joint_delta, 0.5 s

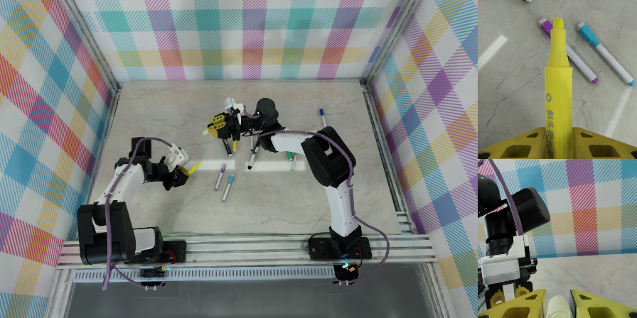R joints 35 122 76 54 -65 15, 348 112 225, -15 99 5, 98 15 -15, 13. L joints 4 72 38 -38 43 51, 242 206 96, 26 -66 -70, -84 -52 18, 14. Camera -188 32 982, 48 -1 -88, -2 -100 0

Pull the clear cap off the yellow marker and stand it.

R553502582275649416487 L517599609413416622486
